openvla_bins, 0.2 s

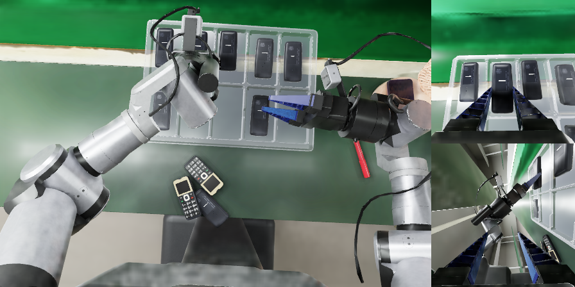R 112 -83 664, -97 -25 -1, -6 19 98, 69. L -46 -232 823, 4 -53 85, 100 6 -1, 47. Camera 854, 0 -5 -100

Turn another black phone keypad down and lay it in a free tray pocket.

128 128 128 128 128 128 174 128 128 134 128 128 128 75
